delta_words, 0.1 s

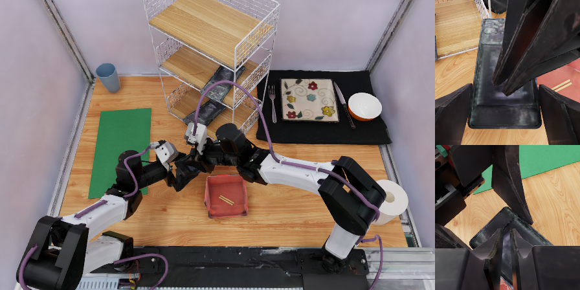R -105 813 425, -90 36 25, 27 1 96, 9. L -108 839 425, 84 18 51, 52 -3 -85, 75. Camera 971, -2 86 51, 100 2 0

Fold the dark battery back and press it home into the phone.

R down 20 tipnear 1 cw 1 tipright 1 close 9 L close 40
